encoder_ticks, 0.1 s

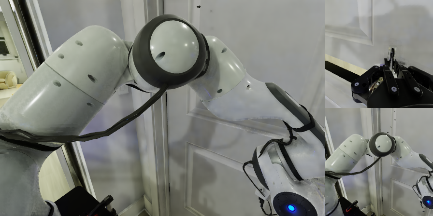R joints -21 49 -25 -99 137 134 -56, 623 -493 272, 88 -22 -42, 43 1 90, 19. Camera 9 -319 738, 75 53 -40, 57 -82 -3
1804,2608,1766,925,3610,3578,1412,19

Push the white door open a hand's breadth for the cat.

1800,2607,1771,924,3621,3584,1419,0
